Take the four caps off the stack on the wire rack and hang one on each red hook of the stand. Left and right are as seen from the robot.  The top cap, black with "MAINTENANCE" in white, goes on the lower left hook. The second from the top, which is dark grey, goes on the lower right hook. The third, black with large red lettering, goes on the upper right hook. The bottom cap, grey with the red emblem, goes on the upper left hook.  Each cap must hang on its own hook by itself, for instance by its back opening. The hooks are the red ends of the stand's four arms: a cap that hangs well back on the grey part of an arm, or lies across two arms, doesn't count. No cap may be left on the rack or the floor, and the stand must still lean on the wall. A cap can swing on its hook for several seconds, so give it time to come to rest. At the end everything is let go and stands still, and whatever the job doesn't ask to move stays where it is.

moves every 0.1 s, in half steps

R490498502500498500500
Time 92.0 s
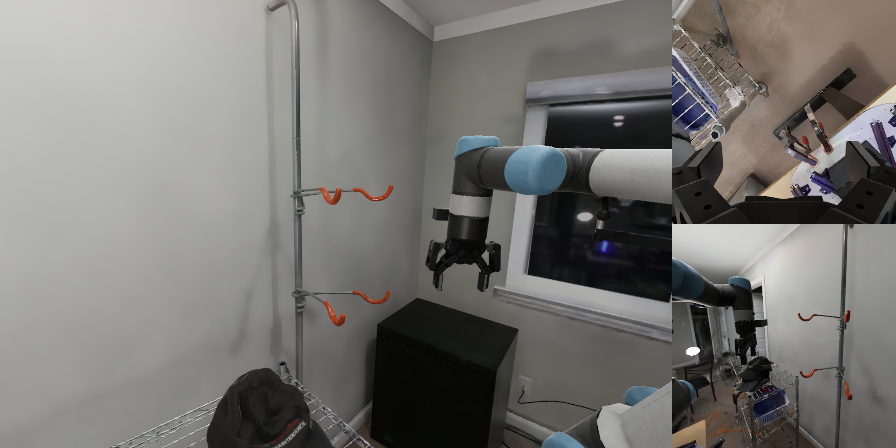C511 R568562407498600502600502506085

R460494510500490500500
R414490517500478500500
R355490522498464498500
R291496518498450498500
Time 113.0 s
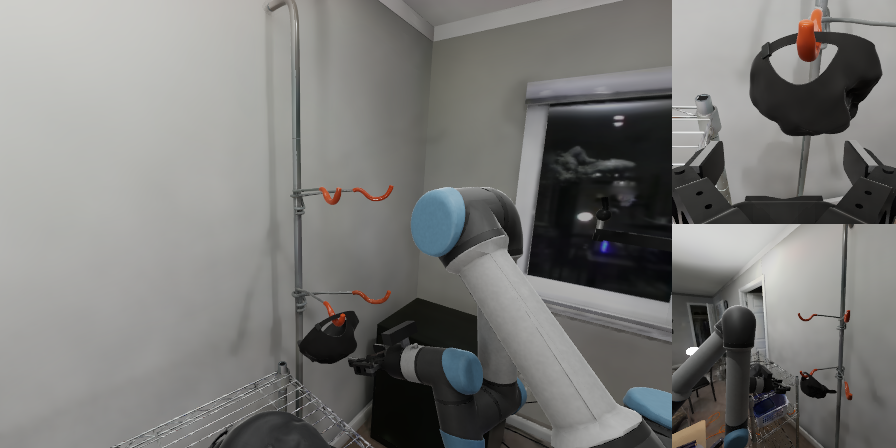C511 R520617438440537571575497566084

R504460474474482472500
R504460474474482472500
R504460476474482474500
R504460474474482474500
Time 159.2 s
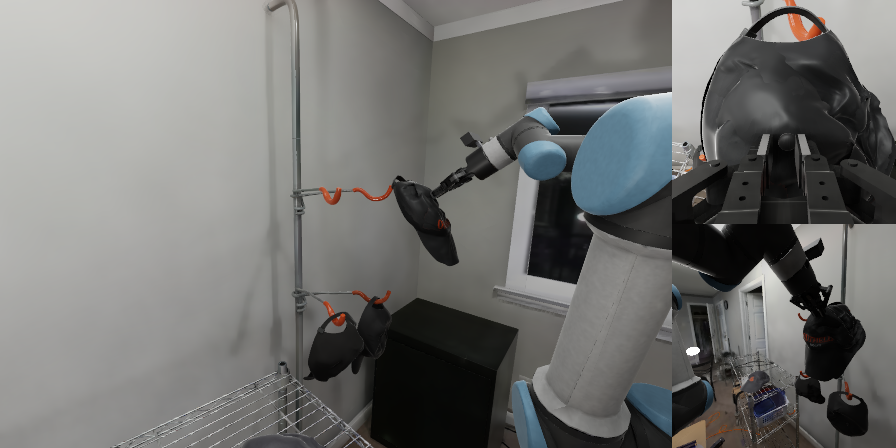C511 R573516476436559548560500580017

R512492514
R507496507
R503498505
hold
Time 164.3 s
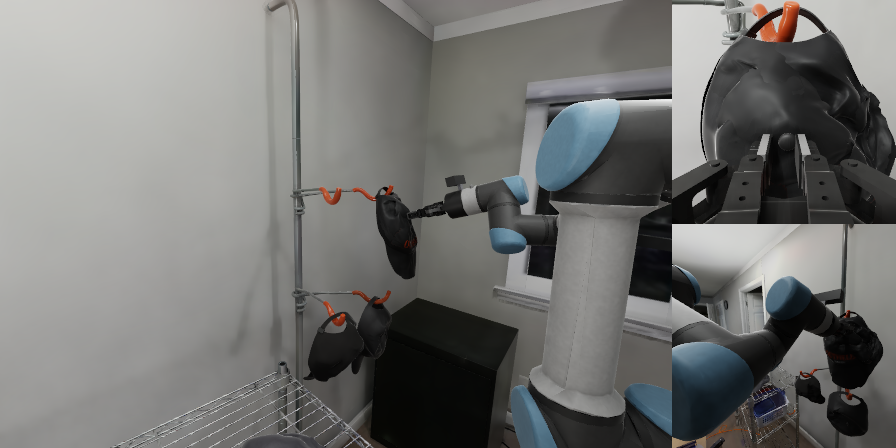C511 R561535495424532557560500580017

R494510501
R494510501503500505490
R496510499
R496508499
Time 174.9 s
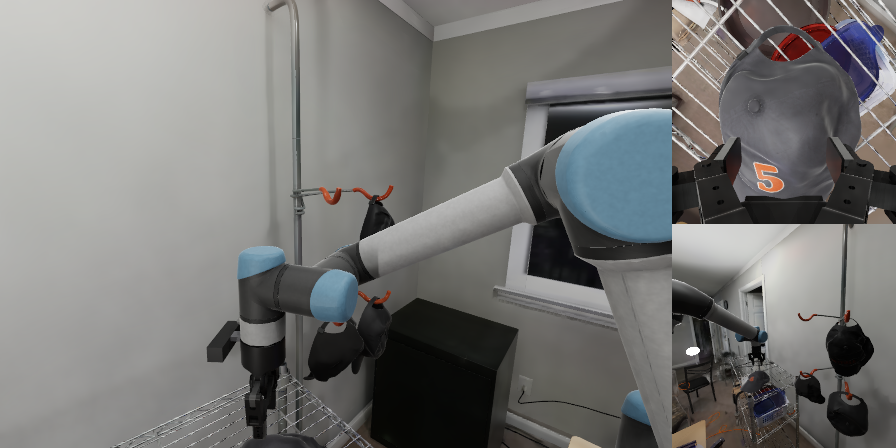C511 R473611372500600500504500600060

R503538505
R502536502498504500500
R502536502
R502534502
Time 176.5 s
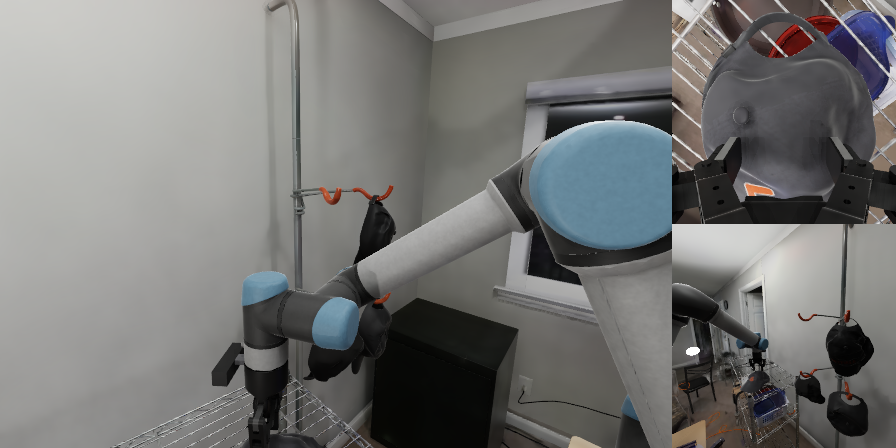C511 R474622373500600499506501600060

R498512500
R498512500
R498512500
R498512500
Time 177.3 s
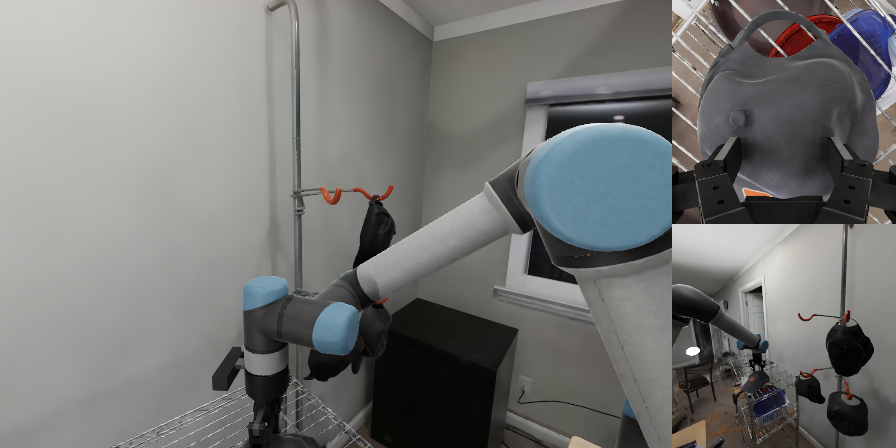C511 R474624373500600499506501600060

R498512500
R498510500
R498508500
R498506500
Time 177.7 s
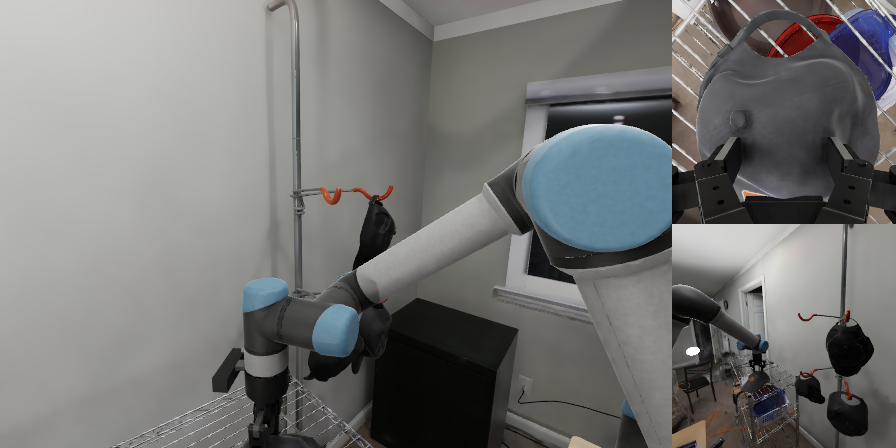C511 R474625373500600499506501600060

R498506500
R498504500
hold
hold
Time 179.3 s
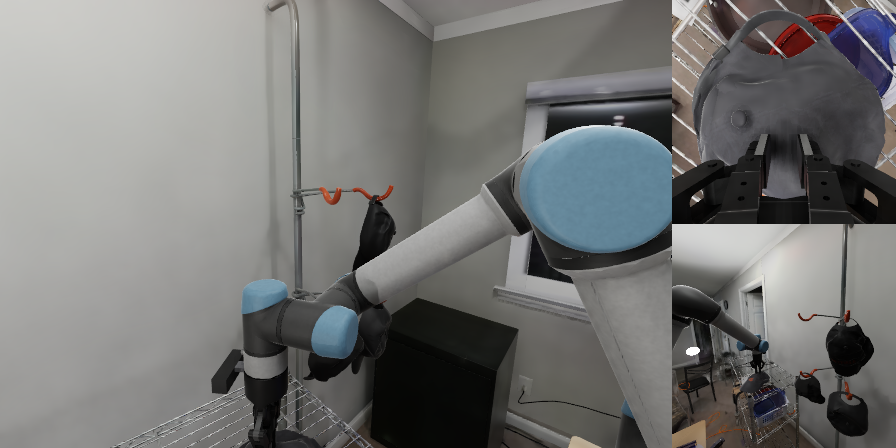C511 R474625373500600499507501600019

R500500500500500500481
R500500500500500500481
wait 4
R502488500
R504476503
R504464503
R504462503
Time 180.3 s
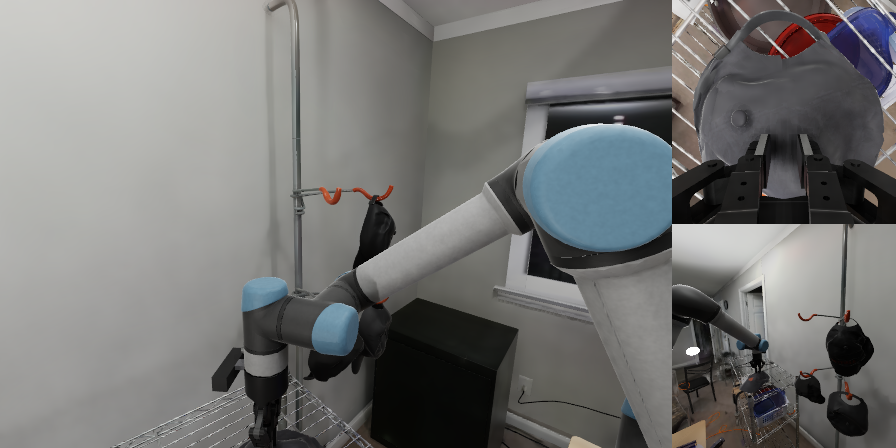C511 R474624373500600499507501600019

R503456505
R503452507
R503450509
R503454509
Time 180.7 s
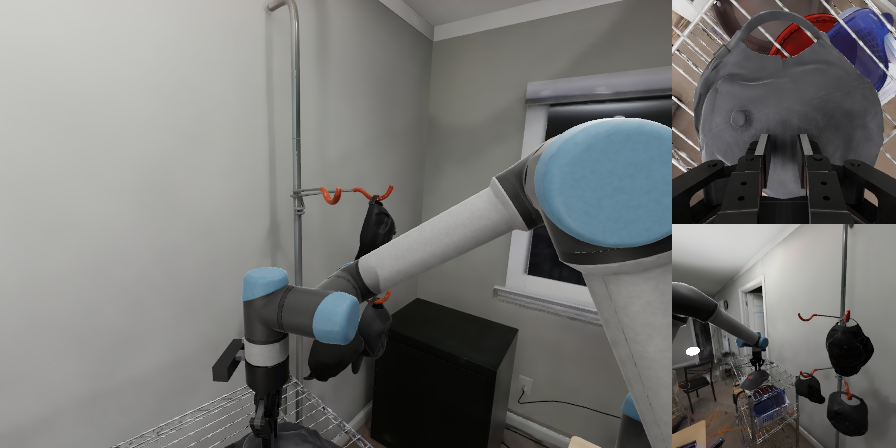C511 R475619373501600498507502600019

R501464506
R501474506
R499482504
R499488504
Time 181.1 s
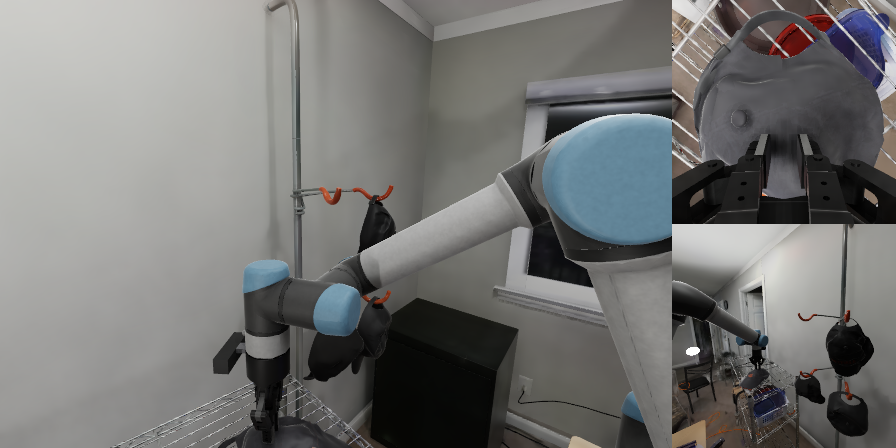C511 R475617373501600498507502600019

R499490504
R499492504
R499492504
R499494504
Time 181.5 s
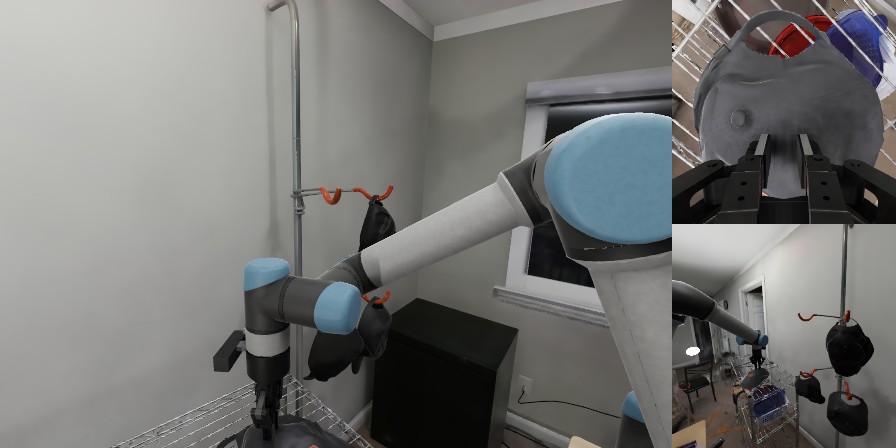C511 R475616374500600499507501600019

R500496502
hold
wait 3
R498484512502502502490
R501436545504512511490
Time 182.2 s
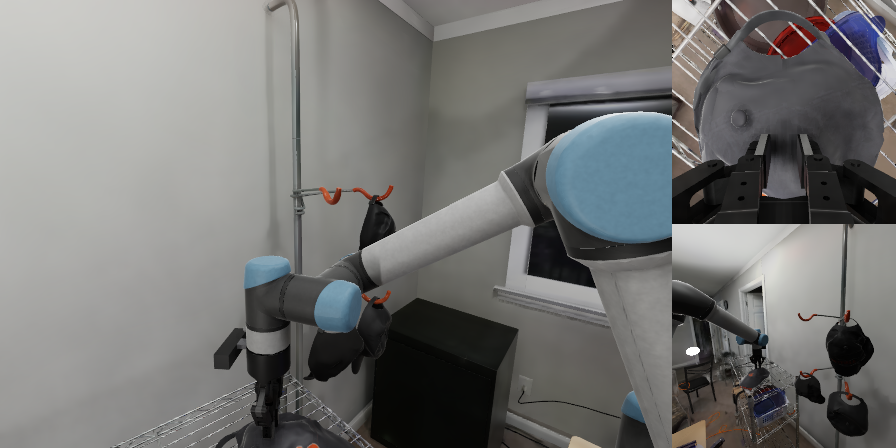C511 R475615374500600499507501600019

R508362590508524524490
R528276642514540539490
R527300624513536534490
R556240650517548545490
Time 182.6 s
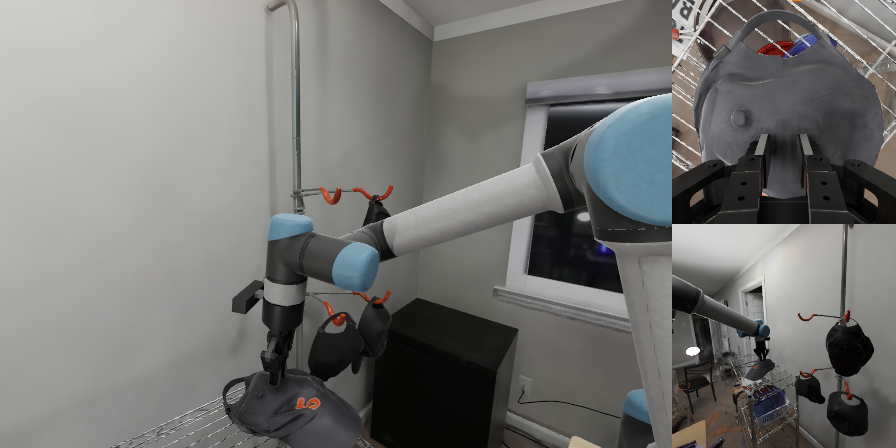C511 R477594388488599504520498598019

R549302613513536534490
R583244632517546545490
R569302600515536535490
R610246614519546546490
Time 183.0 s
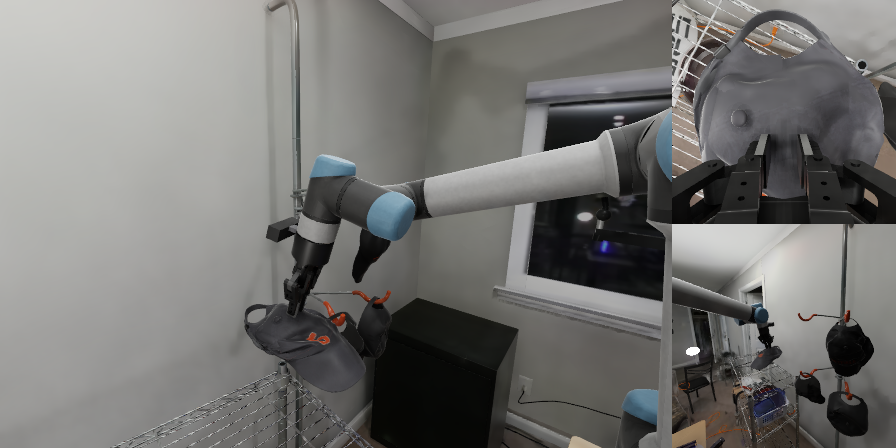C511 R485567403473595514537497593019

R590304583515536535490
R628258589522544544490
R602316562517534533490
R632284559522540540490
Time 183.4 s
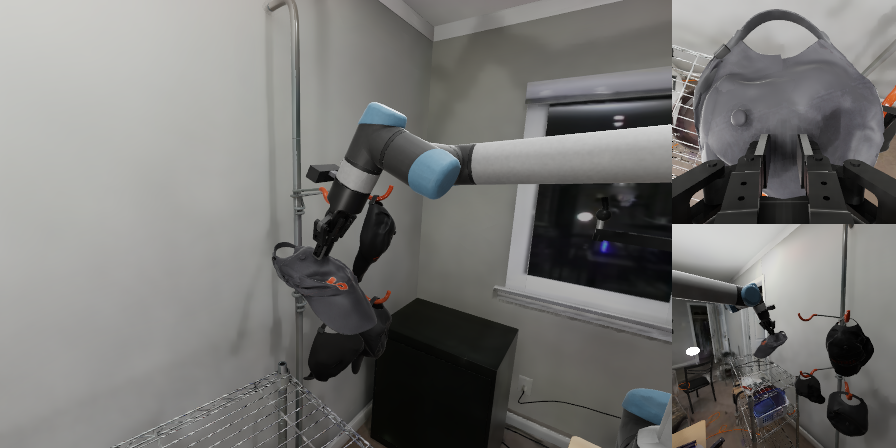C511 R497540413461588527552497585019

R651276546524542542490
R623322531519534533490
R623334519519532531490
R596376509514524525490
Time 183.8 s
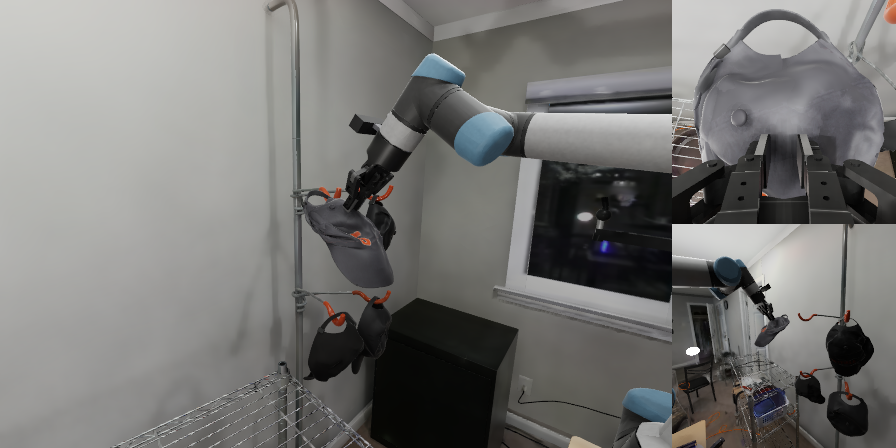C511 R513517418454579541565499576019

R568416505509516518490
R542448501506510511490
R522476499503506505490
R510492500
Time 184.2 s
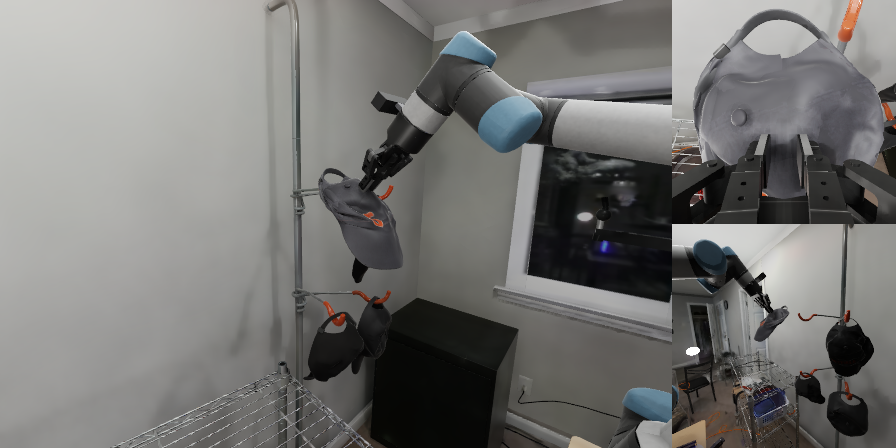C511 R519508418451574546569500573019

R504500501
hold
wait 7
R498502512498502500490
R496502524498506500490
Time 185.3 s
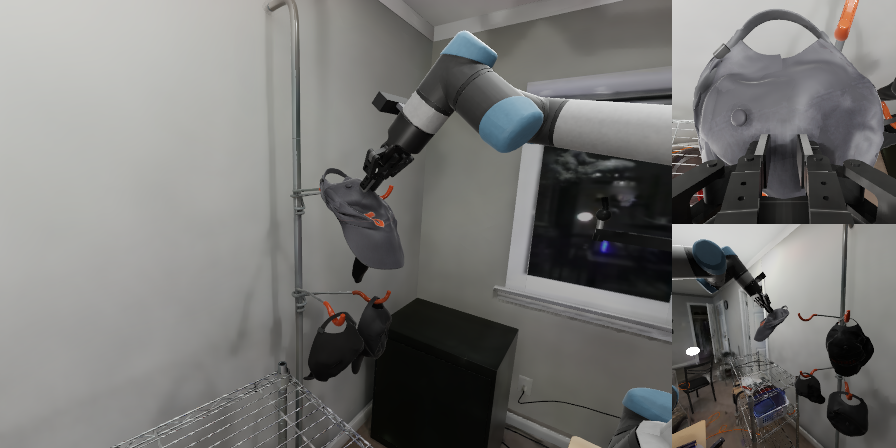C511 R520508419452574547569500572019

R496504536496508499490
R497502544496510497490
R499502548496512497490
R498500550496514497490
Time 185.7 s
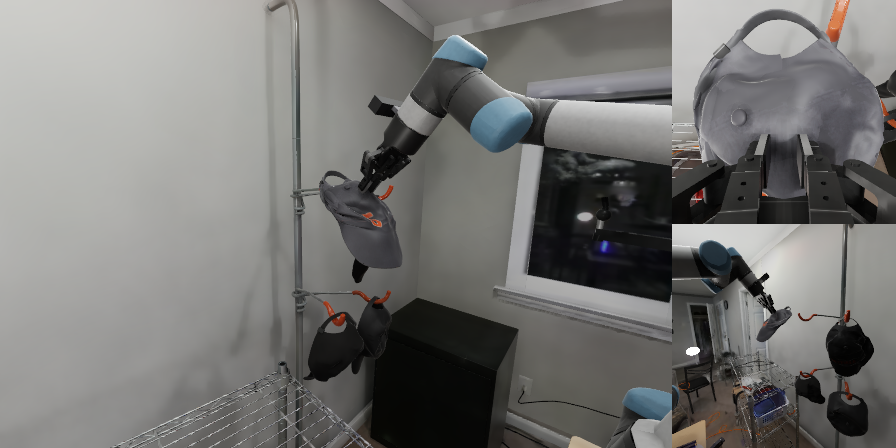C511 R519509423455576547572500569019

R498500552496514497490
R499500546498512498490
R499500546498512498490
R499502546498512498490
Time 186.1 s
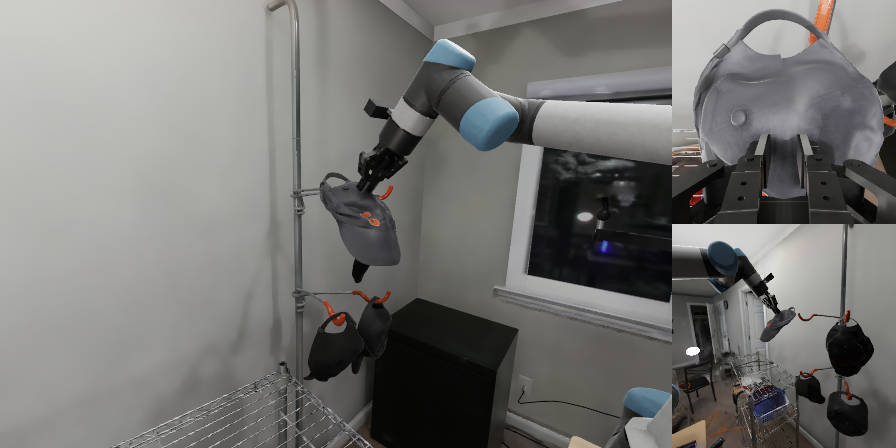C511 R519510428458577548575500566019

R499502548498512498490
R498502550498512498490
R498502550496512497490
R498502552496514497490
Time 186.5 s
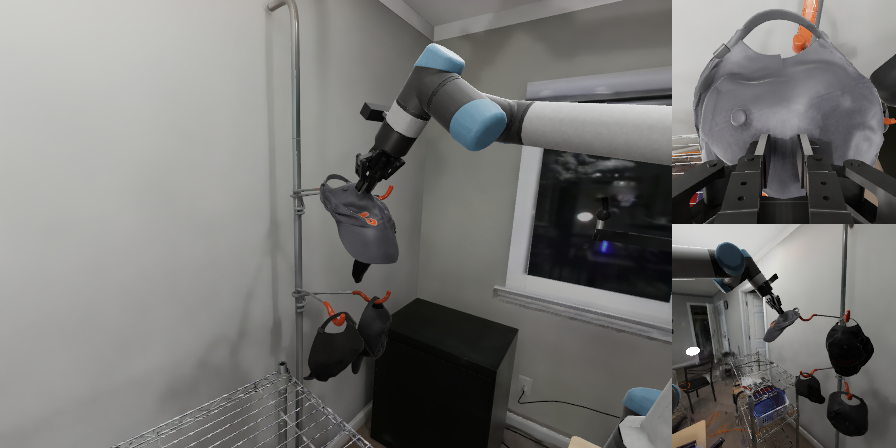C511 R519511434461578549578500562019

R500502540498510498490
R499510534500508500490
R500518526
R501526522504504503490
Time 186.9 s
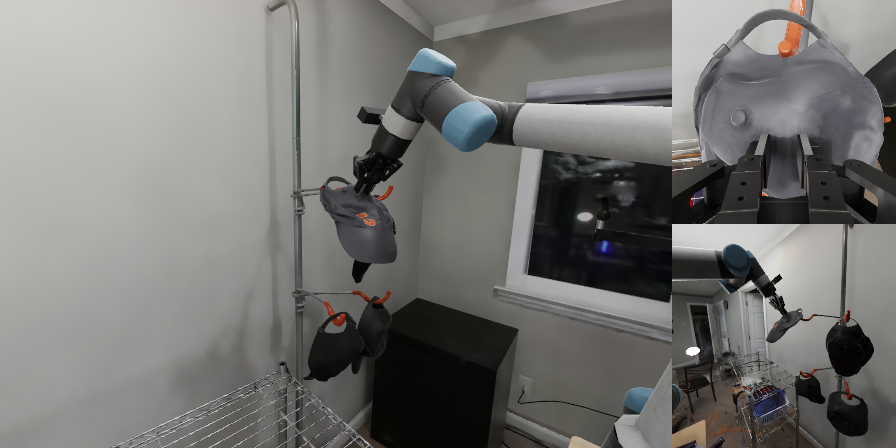C511 R518512438463579550580500559019

R501532520506502503490
R501528516
R500528516505502505490
R500526514507500505490
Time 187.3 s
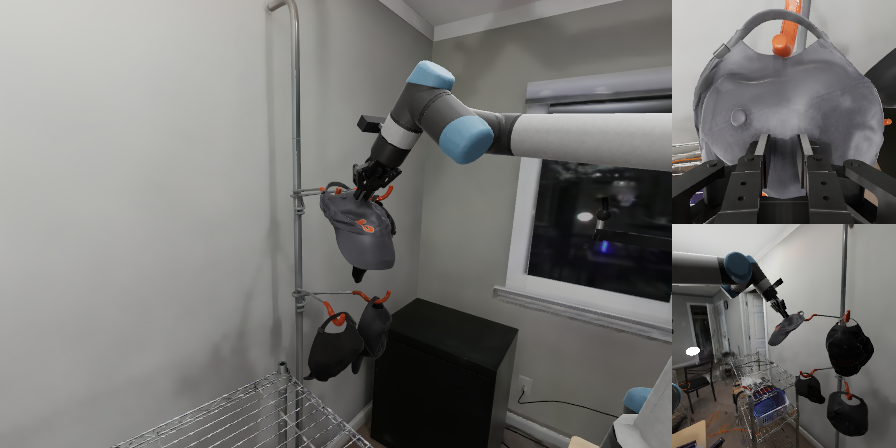C511 R518516440463577551581500559019

R500522512509500507490
R500520512511500508490
R500518510511500508490
R498516510511500508490
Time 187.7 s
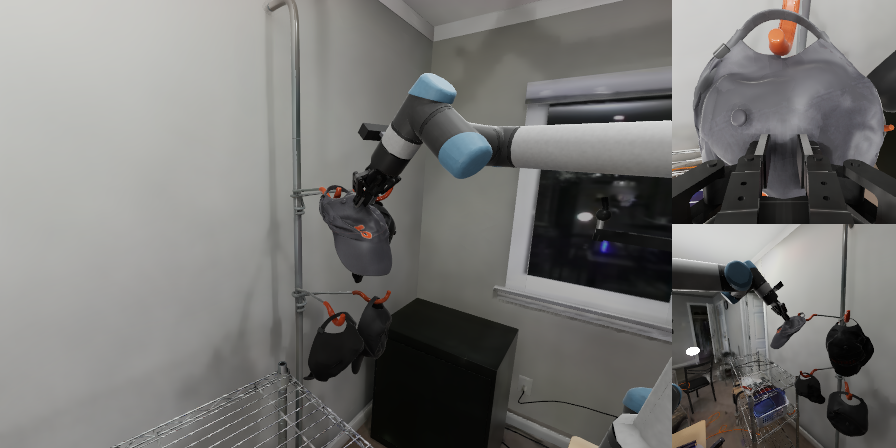C511 R518519441461575553581500559019

R498514510511500508490
R498512510511500508490
R501512508511500508490
R501510508509500507490
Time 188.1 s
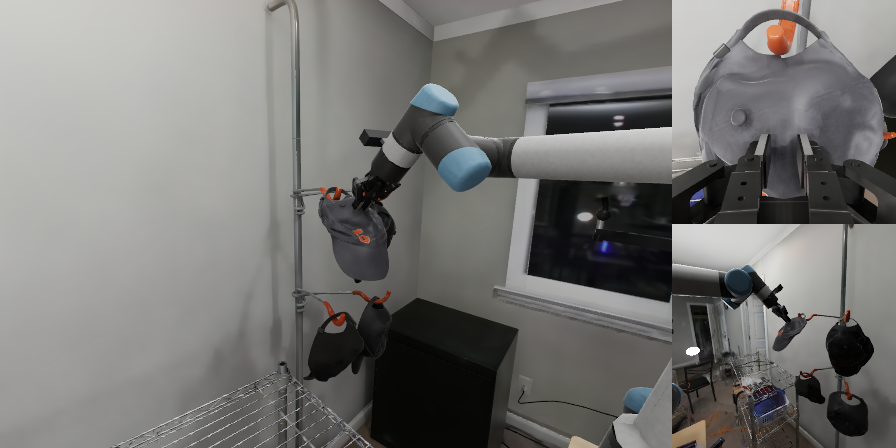C511 R517522442459571557581500559019

R501508506509500507490
R501506506507500507490
R501506506507500505490
R501504504507502505490
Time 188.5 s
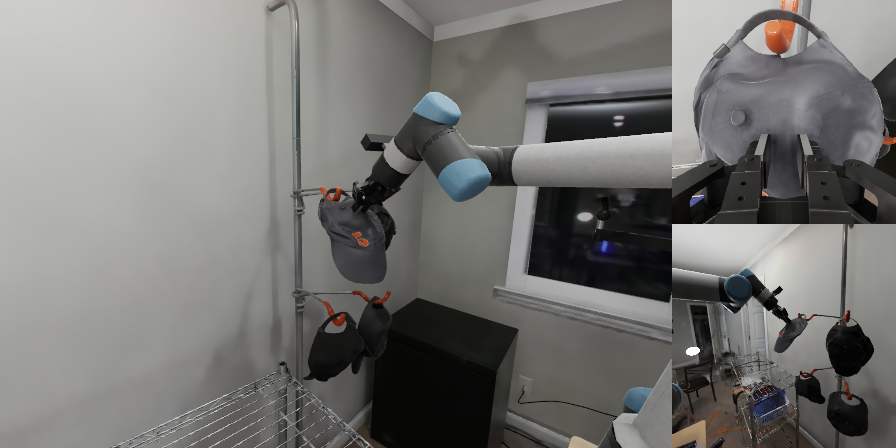C511 R517524443457569558581500559019

R501502504505502505490
R501502504506502503490
R501500504506500503490
R499500504506500503490
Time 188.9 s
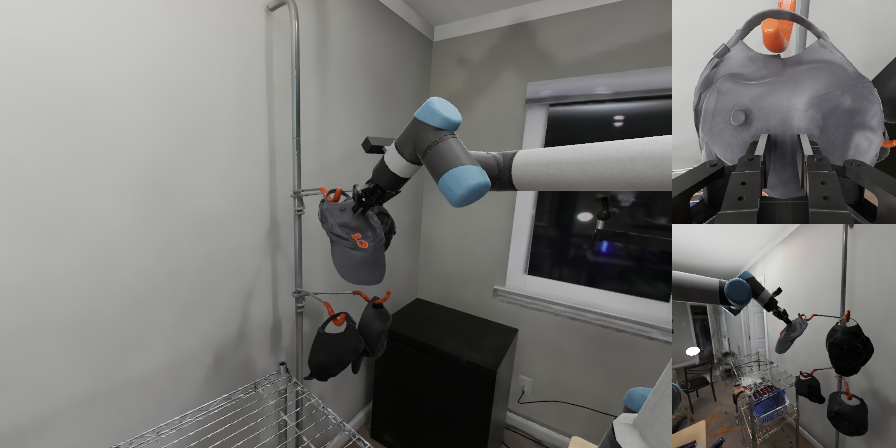C511 R517525443457567560581500558019

R500502502506500503490
R500502502505500505490
R499502504505500505490
R499502504505500505490
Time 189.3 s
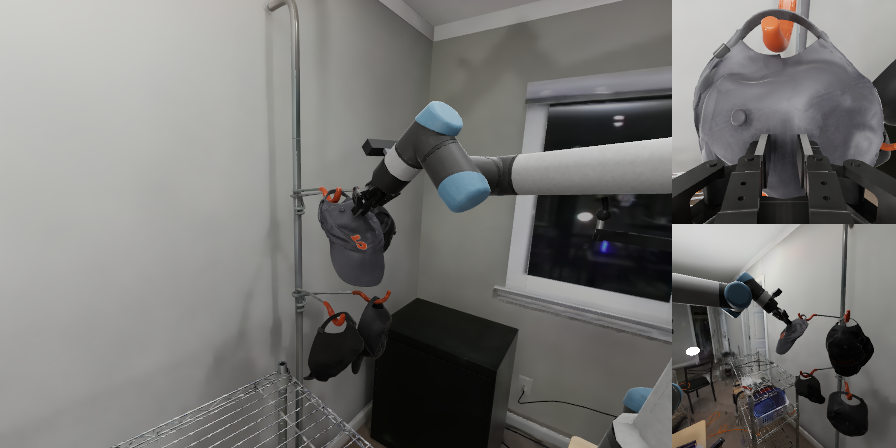C511 R517526444456566561581500559019

R499502504505500505490
R501502504506500503490
R501502504
hold
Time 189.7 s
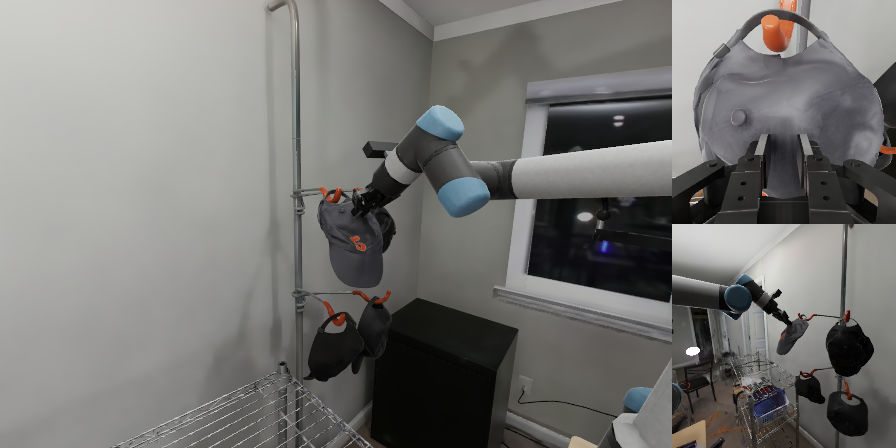C511 R517526444455564562581500559019

hold
hold
hold
hold
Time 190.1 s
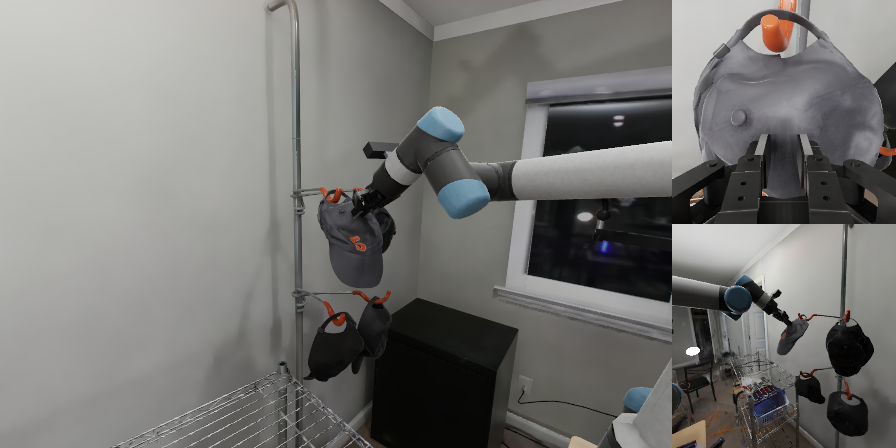C511 R517526444455564563581500559019

hold
hold
hold
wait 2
R500498498500500502540
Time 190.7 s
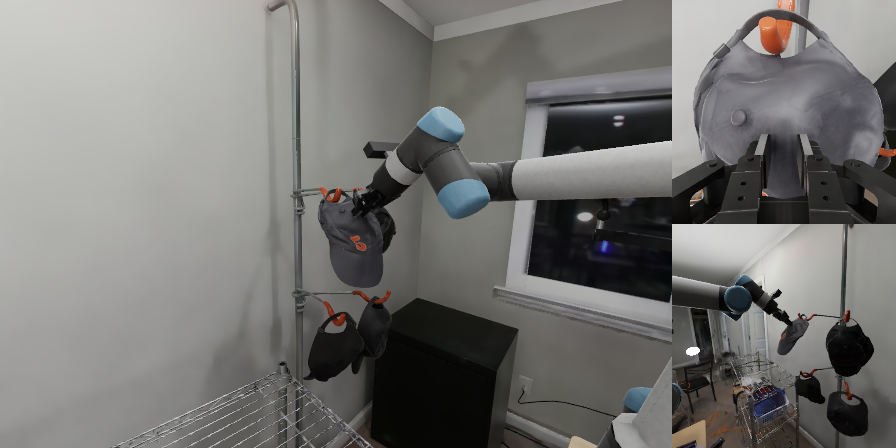C511 R517526444455563563581500559019

R501498496500500502540
R505490491500500502540
R511482483500500500540
R516476478500500500540
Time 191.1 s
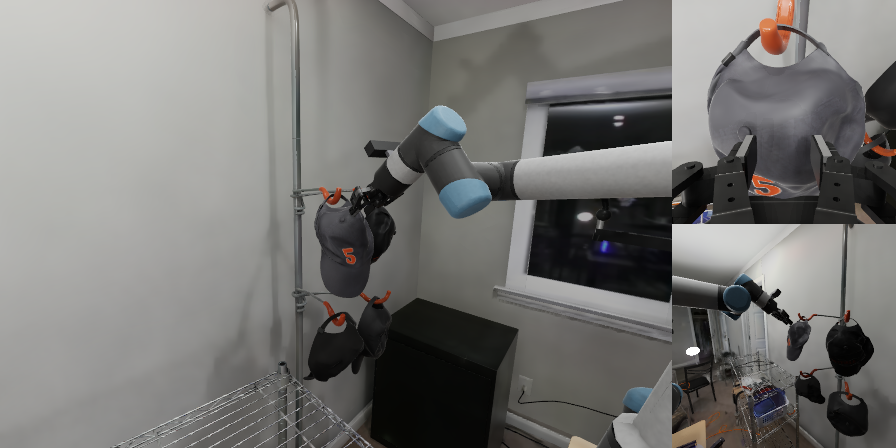C511 R518526444454563563581500559039

R518472473500500500540
R521468471500500500531
R521464469500500500526
R521464469500500500523
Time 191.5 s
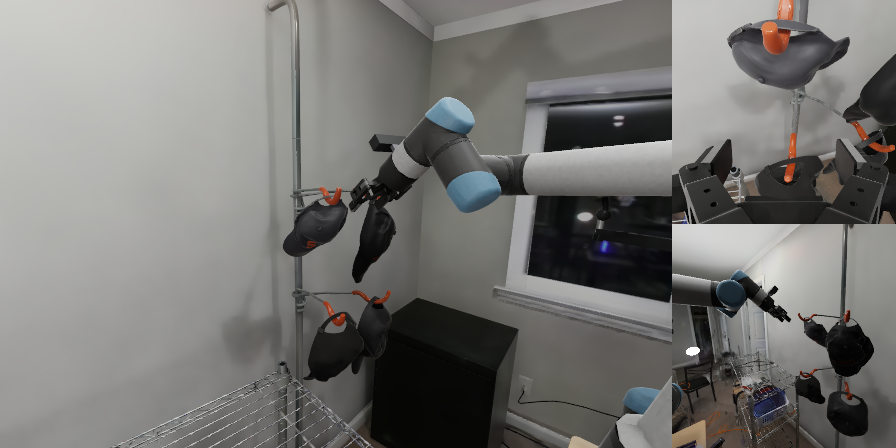C511 R520522440455563563581500559078

R521464469500500500513
R521464469
R521464469
R521462469
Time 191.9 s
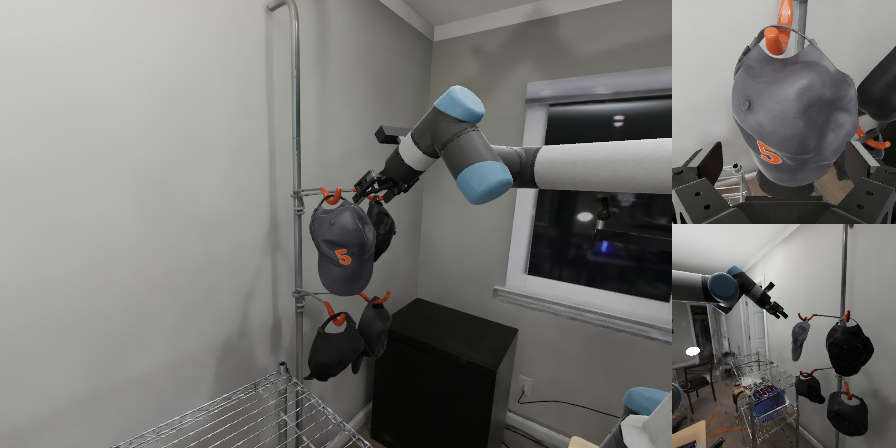C511 R523518437455563563581500559085

R521462469
R523462469
R521464469
R516472476
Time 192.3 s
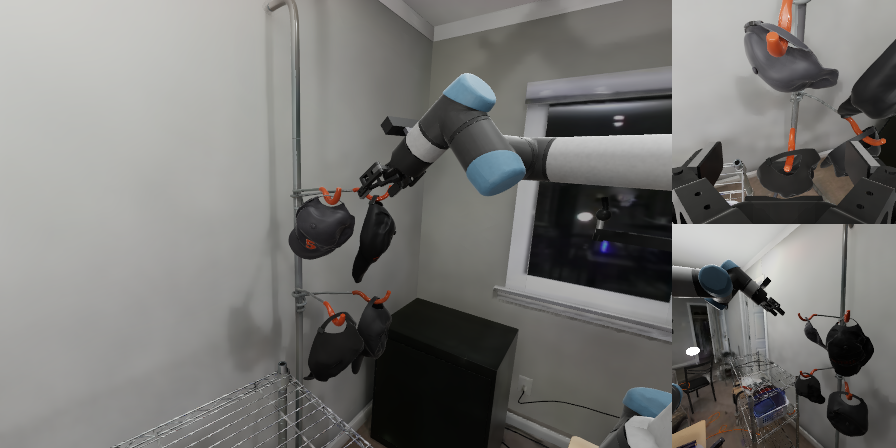C511 R525515433455563563581500558085

R511480483
R506486489
R503492494
R503494496
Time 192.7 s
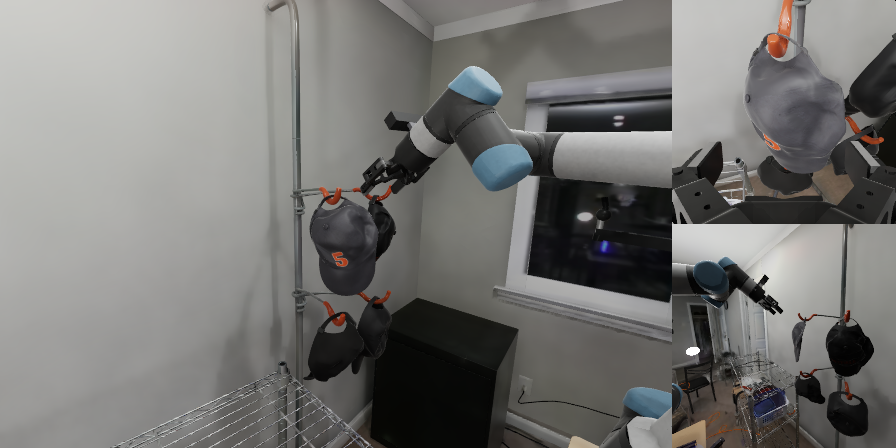C511 R526513432455563563581500558085

hold
hold
hold
hold
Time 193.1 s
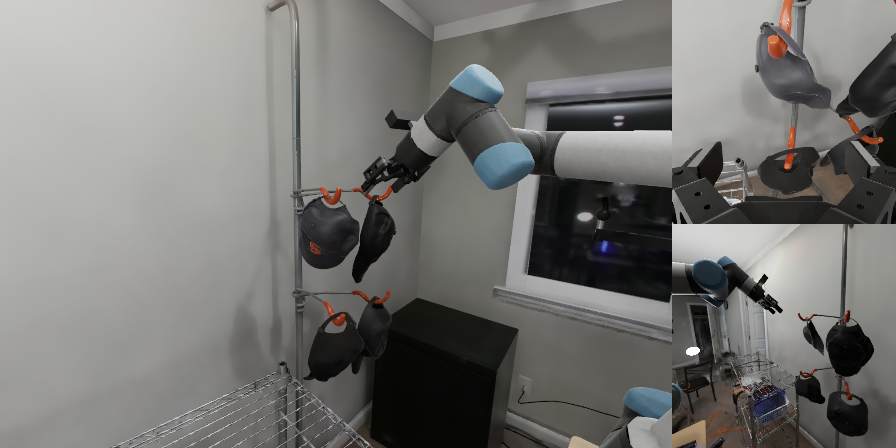C511 R527512431455563563581500558085

hold
hold
hold
hold
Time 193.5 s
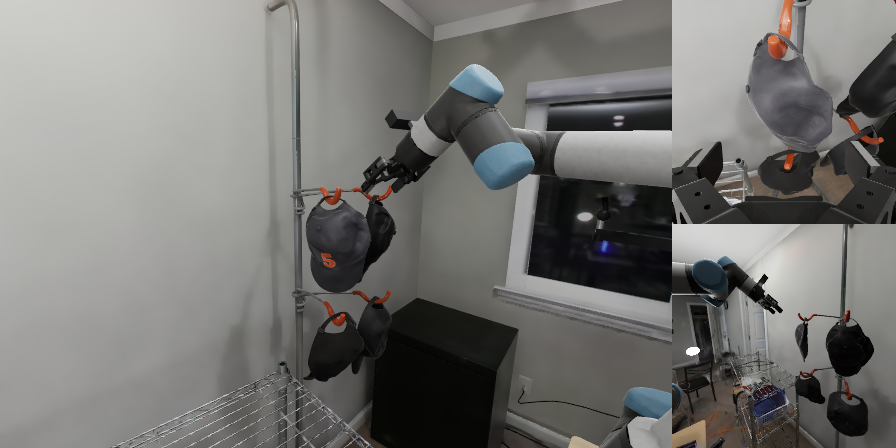C511 R526512431455563563581500559085

hold
hold
hold
hold
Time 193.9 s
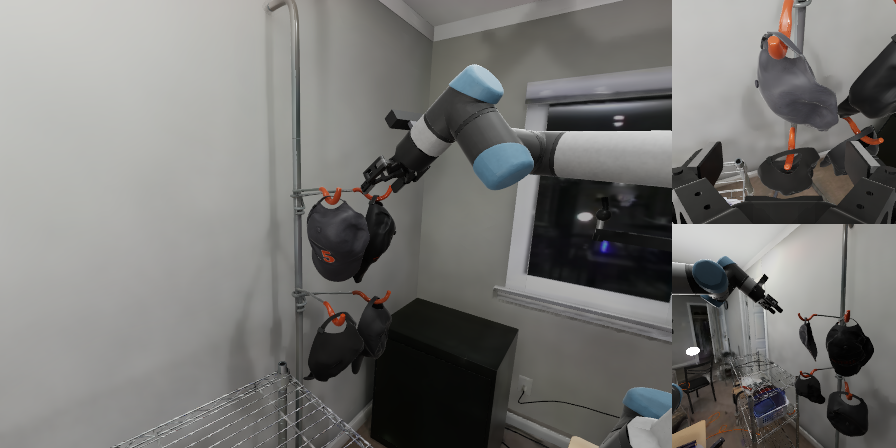C511 R526512432454563563581500559085

hold
hold
hold
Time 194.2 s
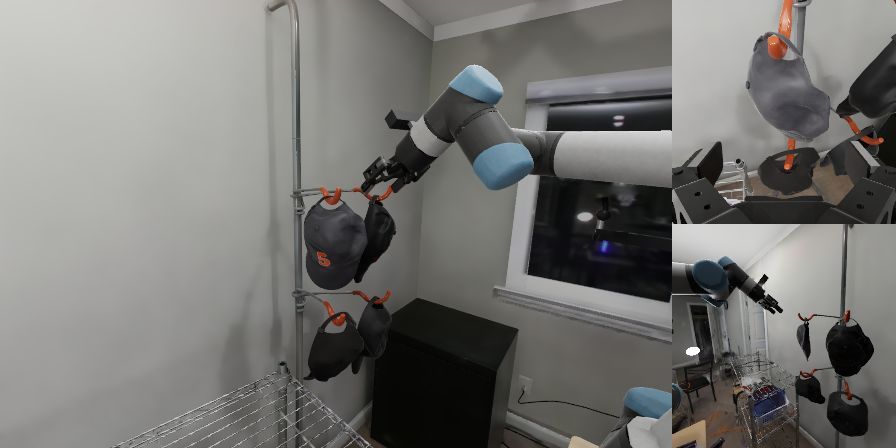C511 R526512432455563563581500559085

hold
hold
hold
hold
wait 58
done
